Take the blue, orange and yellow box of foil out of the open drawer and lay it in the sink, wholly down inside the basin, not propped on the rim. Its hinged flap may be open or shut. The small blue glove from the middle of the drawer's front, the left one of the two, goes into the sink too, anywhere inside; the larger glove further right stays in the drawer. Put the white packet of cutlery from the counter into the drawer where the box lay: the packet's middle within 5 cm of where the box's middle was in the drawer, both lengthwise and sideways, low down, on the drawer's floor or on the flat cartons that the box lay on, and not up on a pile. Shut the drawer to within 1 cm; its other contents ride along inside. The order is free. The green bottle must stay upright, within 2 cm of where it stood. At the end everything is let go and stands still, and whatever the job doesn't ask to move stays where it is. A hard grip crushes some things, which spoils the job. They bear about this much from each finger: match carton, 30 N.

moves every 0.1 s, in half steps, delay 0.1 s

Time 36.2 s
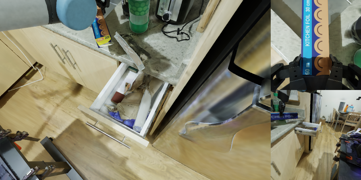C563 R453600396491592537592494538048

R330520701505440495490
R333524667505448495490
R350522633505458497490
R380518595503468497490
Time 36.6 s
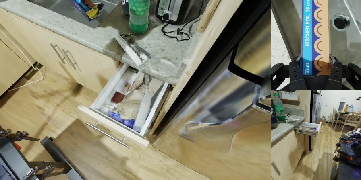C563 R424603428481592536574489566048

R423510557502480500490
R463504527500490500490
R488500509
R497498503
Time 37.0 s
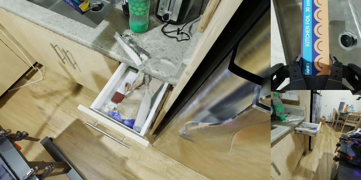C563 R415605435478591534568489572048

hold
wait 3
R505556515
R518684541
R521804555
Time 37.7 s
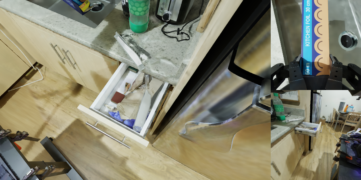C563 R416615438478591535568489573048

R512732536
R504662516
R501558504
R501546504
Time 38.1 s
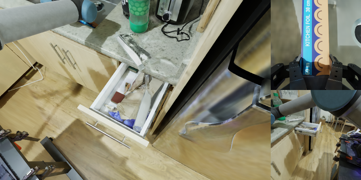C563 R417651443478591534568489573048

hold
hold
hold
R500502500500502500524
R500502500500502500524
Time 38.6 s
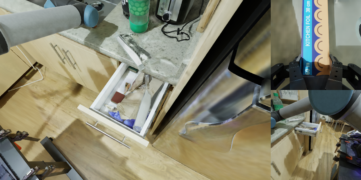C563 R417651443478591535568489573048

R500502500500502500524
R500500498500500500517
hold
hold
